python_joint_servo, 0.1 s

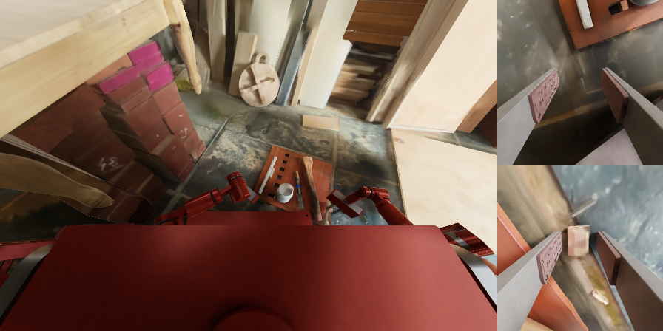R joints 119 -55 -123 -42 49 64 40, 354 -535 12, -1 -1 -100, -75 -67 1, 36. L joints -101 -112 153 -72 4 86 -22, 398 13 180, 16 -15 -98, -68 -73 0, 45. Torso joints 160. Base. Camera 115 2 928, 53 0 -85, 0 -100 0
right.servo_j([2.071, -0.960, -2.141, -0.739, 0.857, 1.117, 0.704])
right.gripper.move(0.036)
left.servo_j([-1.771, -1.955, 2.665, -1.263, 0.073, 1.494, -0.379])
left.gripper.move(0.045)
torso.move(0.160)
base.move(0.000, 0.000, 0.000)

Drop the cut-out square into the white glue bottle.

right.servo_j([2.074, -0.963, -2.143, -0.737, 0.860, 1.112, 0.700])
right.gripper.move(0.000)
base.move(0.000, 0.000, -0.001)
